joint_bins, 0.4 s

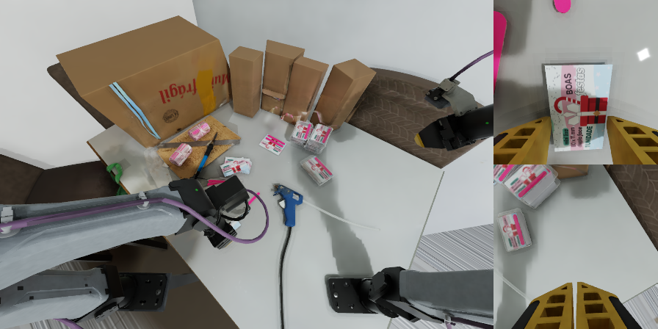R joints -26 94 95 -75 -17 -44, 331 -424 219, 36 14 -92, 34 -94 -1, 0. L joints -55 96 52 -42 4 -5, 153 76 16, -1 -9 -100, -77 -64 7, 48. Camera 61 -2 547, 51 1 -86, 1 -100 0

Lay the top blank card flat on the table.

128 128 128 128 128 128 0 128 127 126 130 127 128 117
